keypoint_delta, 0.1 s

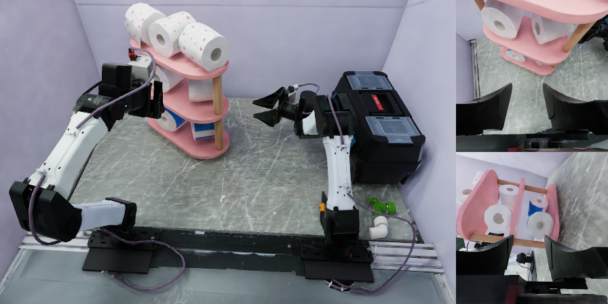R 106 748 1016, -88 -3 48, 6 98 17, 64. L -221 585 804, 27 43 86, 96 0 -30, 63. Camera 884, 0 69 72, 100 0 0

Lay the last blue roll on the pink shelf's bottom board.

R497498499500498499500507498 L500500500504500498496499501
